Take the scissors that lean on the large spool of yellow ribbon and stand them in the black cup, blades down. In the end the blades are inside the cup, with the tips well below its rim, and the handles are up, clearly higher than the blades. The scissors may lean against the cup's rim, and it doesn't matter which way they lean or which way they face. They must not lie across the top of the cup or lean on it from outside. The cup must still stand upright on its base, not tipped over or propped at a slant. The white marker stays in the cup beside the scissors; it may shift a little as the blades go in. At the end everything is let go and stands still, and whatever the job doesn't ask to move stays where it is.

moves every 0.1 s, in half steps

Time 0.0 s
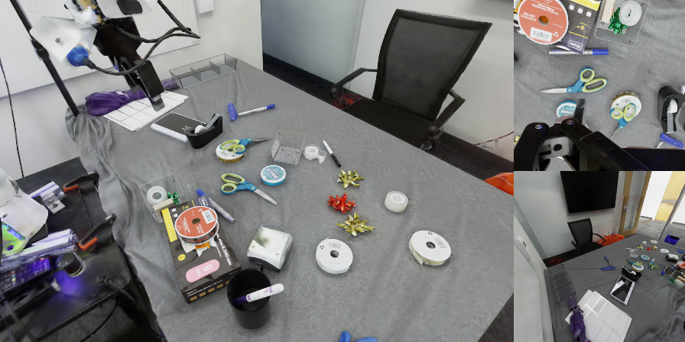C542 R441566384503598519431489572088e326473342

R509512516500500500478
R519524533498500498478
R536546561498500498482
R547564586498502498492
R560582606498504498500
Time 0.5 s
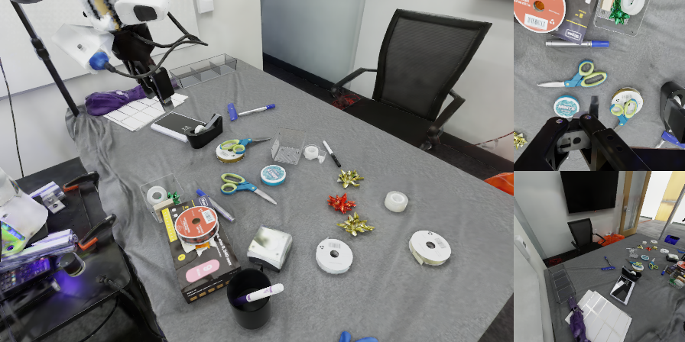C542 R445572392505598518430490571066e332472346

R570594614496504498500
R576598619494504498500
R584600621494504498500
R586602619494504498500
R588604619494504496500
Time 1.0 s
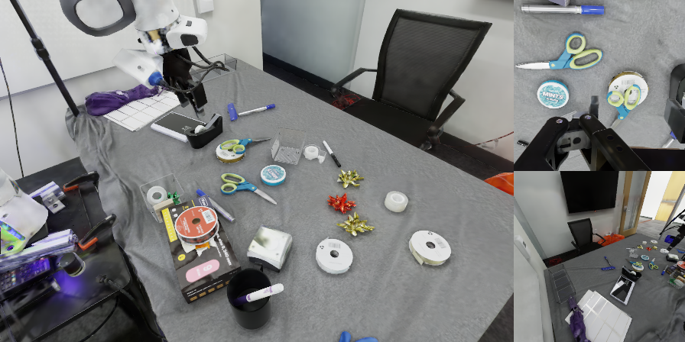C542 R456590413508598516431494572066e352471363

R588608615494504496500
R586612615494504496500
R584618611496506496500
R582624609496506496500
R573622593496504496500
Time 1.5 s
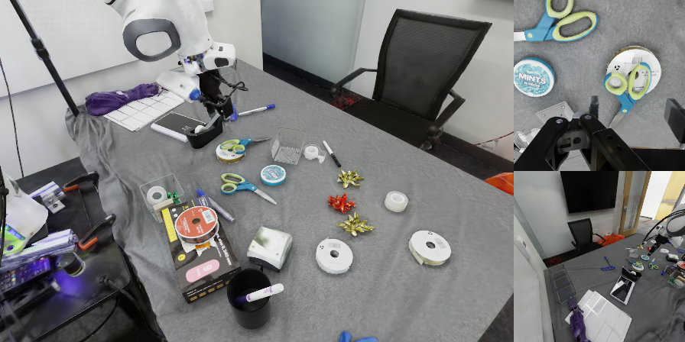C542 R467610432510599513431498573066e371480384

R563616578496504496500
R550596556
R539578537
R527546523
R520520515
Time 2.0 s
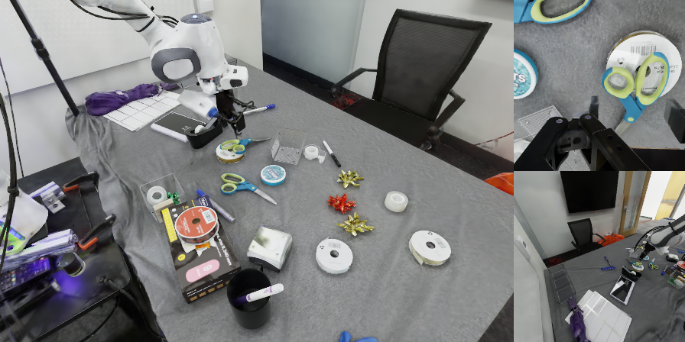C542 R473627440512599510432500573066e382490396

R516504511
R512496508
R510496508
R508498506
R506498504
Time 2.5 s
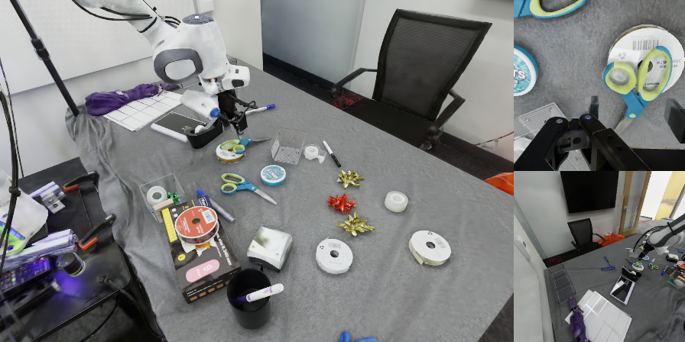C542 R474626441512599511433500574066e382491397

R504500502
hold
hold
hold
hold
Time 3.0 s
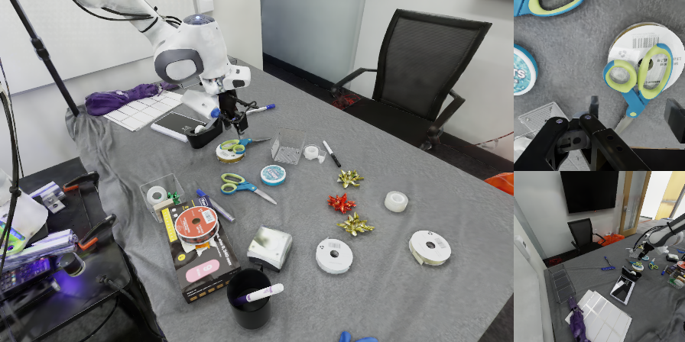C542 R475627441512599512433499574066e383492397

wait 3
R498520498
R496540496500502500500
R498562496
R500576496498504498500
R502574496
R504568500
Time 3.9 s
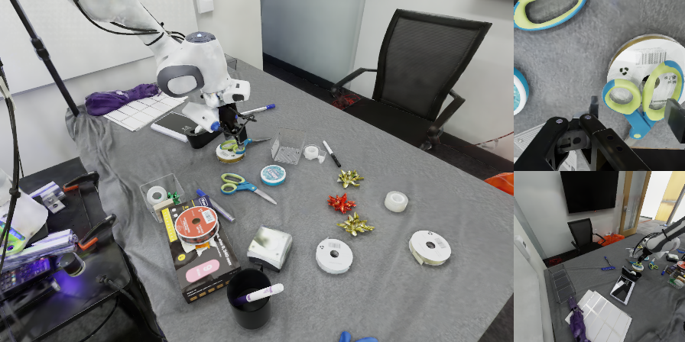C542 R473637440512599511435500576066e387496400

R506552502
R508538502
R508524502
R508514502
R506506502
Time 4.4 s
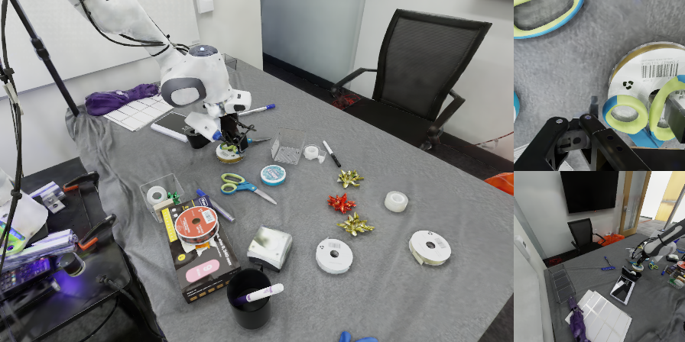C542 R474644441512599511435500576066e390501402

R504502502
hold
hold
R502500500502498498460
R500500498502498500460
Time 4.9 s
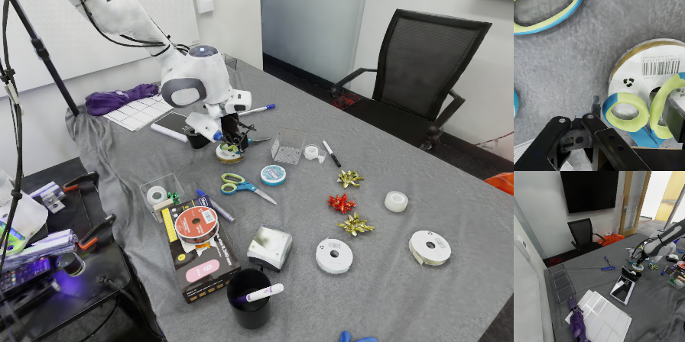C542 R474644441513599511434500576059e390501402

R500500498500500500460
R498500496500500500460
R498500498500500500460
R498500498500500500460
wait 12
R498480498
R498458498
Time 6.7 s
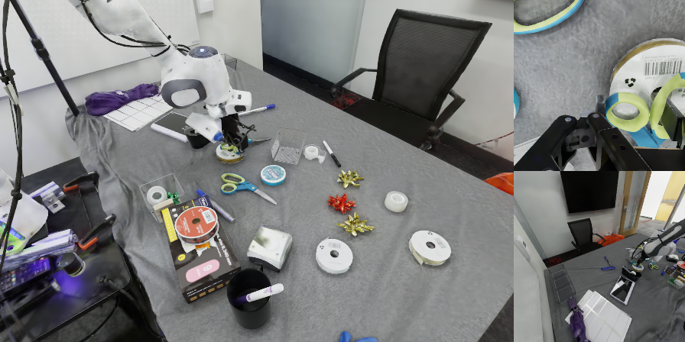C542 R474644441513598512434500575056e390500401

R496420492
R496386486498500502490
R493352462494500508490
R488334442492500512490
R485334411487502516490
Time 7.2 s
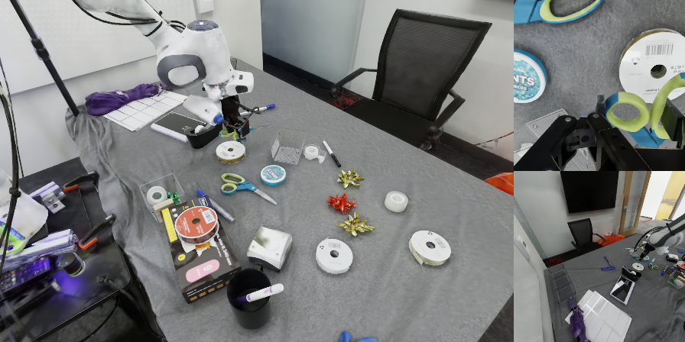C542 R476626436511599511433499574056e384491395

R484344391485502518490
R482362371483502519490
R483378361483504521490
R485394351483502521490
R489404346481502521490
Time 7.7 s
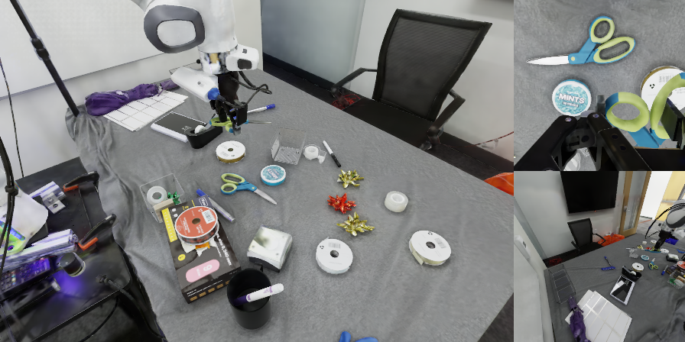C542 R475604412499600503434497575056e375481383

R495412342481500521490
R502416340479500521490
R506424338479498521490
R508428336479498521490
R510434332479498523490
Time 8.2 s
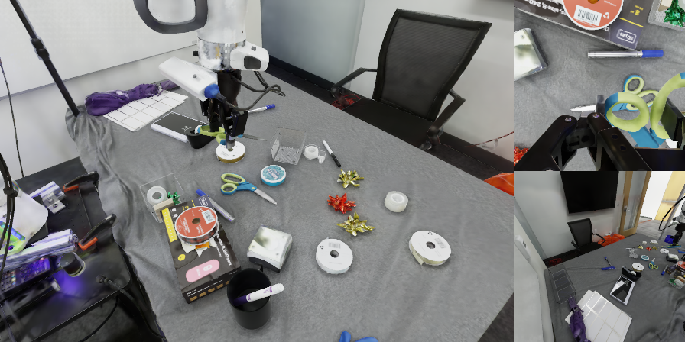C542 R474592383485599494434494574056e374479375

R510438330477498523490
R514446328475498523490
R518452327475498523490
R520460325473500523490
R520464323473500525490
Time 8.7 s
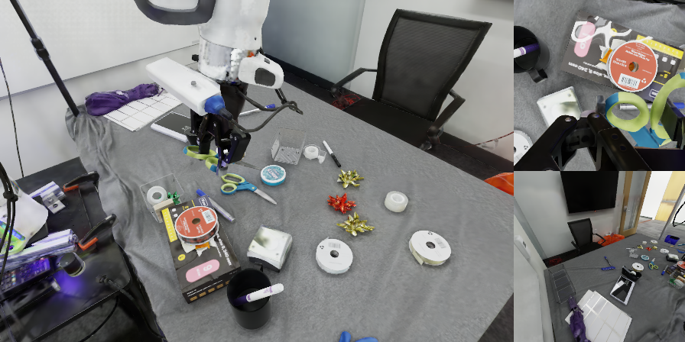C542 R473585352472595486433492574056e379481371

R520468321471500525490
R522468319471498525490
R522470319471498525490
R522472319471498527490
R522474335473500525490
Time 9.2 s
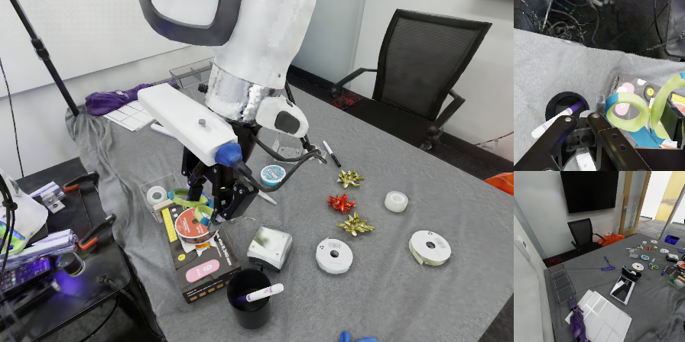C542 R473583320459588476434490574056e391488368

R521476349473500523490
R522478381475500519490
R521476405477498517490
R518474441482498511490
R517470467484500509490
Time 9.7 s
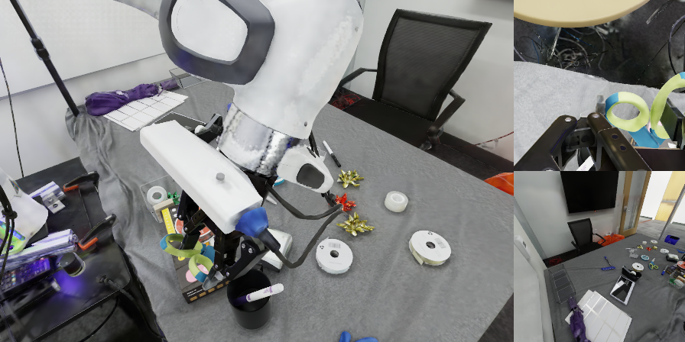C542 R475585301452583470434489574056e400496365

R513468480486500506490
R510466486488500504490
R508468486488502504490
R506468486488502504490
R506474488490502504490
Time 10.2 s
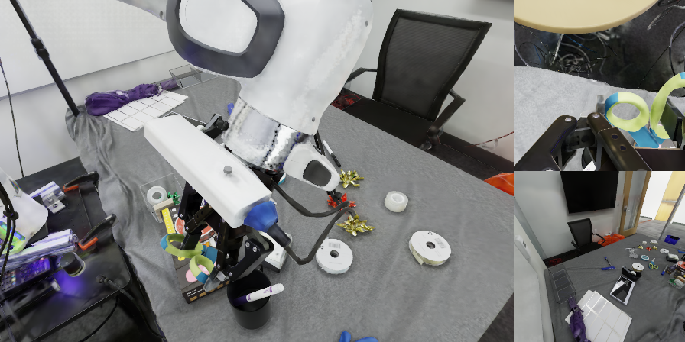C542 R476582300451581468434490574056e401498365

R506486492492502502490
R504496498494502502490
hold
hold
hold
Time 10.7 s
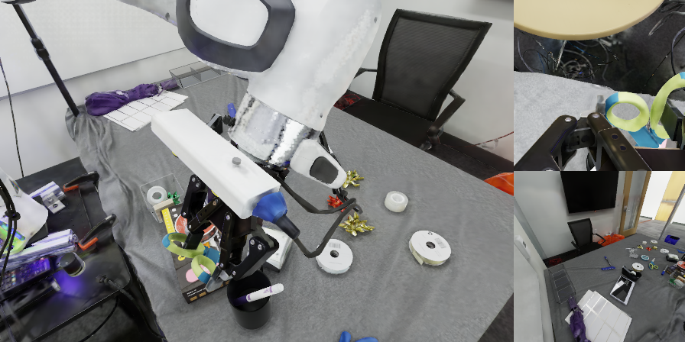C542 R477581299450579465434491575056e402499365

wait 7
R500514504
R502530506
R504552508
R506572508
R510588508
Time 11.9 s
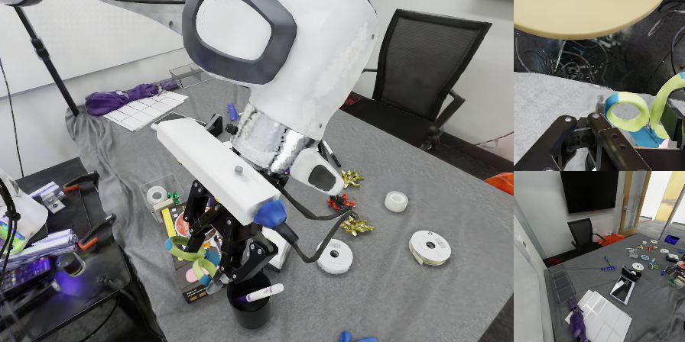C542 R476585300449578465435491575056e403501366

R512596508
R514598508
R514596508504500494490
R514588506504500494490
R512582506504502494490
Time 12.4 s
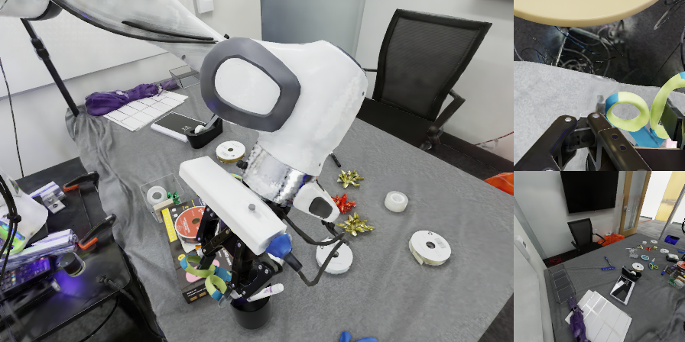C542 R477599301449578463434492575056e407505367

R510570504506502494490
R510562504506502494490
R510550502506502494490
R510542502504502494490
R508532502504502494490
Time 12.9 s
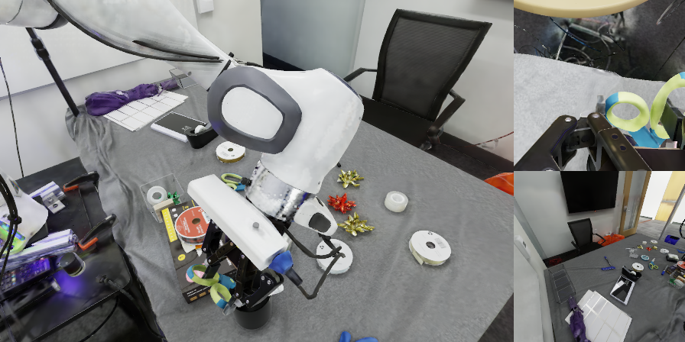C542 R478606302449578463434492575056e409508367

R508526502504502494490
R508524502506502494490
R508522502506502494490
R508522502506502494490
R506518500504502496490
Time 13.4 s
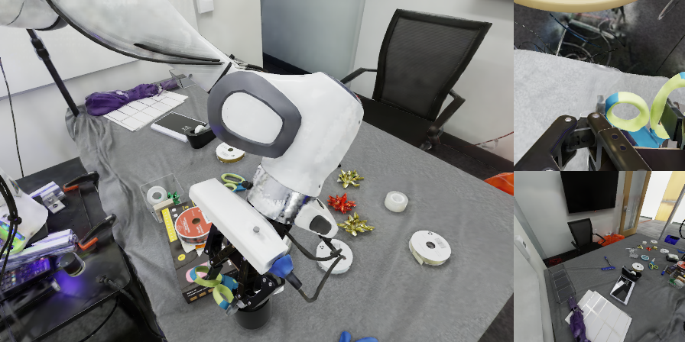C542 R479608302450579465434492575056e409509367

R502512500
R502508502
R502502502
hold
hold
